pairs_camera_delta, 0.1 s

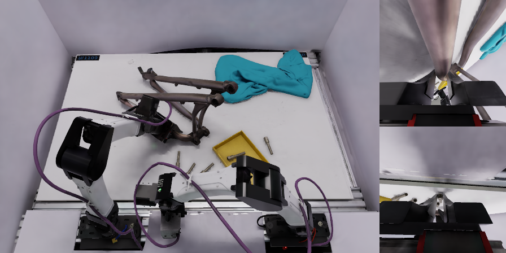R -53 231 952, 4 35 93, -100 7 1, 17. L -51 29 1057, 45 11 89, 50 -85 -15, 30. Camera 953, -2 -51 -86

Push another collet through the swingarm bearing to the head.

R: position x=+3 y=-30 z=-31 rotation rx=+1.5 ry=-0.2 rz=+3.8 grip=-17 | L: grip=-30
